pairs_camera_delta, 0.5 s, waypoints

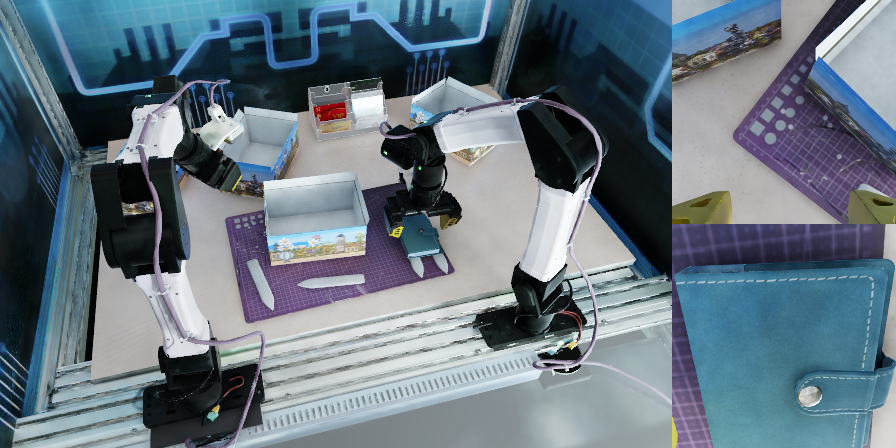R 178 10 1098, 2 69 72, 98 -15 12, 94. L -223 -93 1018, 30 30 91, 81 43 -41, 47. Camera 856, -1 -68 -73

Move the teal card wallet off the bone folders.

R: position x=+0 y=+20 z=+28 rotation rx=+1.0 ry=-1.4 rz=-0.1 | L: position x=+1 y=+0 z=+1 rotation rx=+0.2 ry=-0.1 rz=+0.1 grip=-1
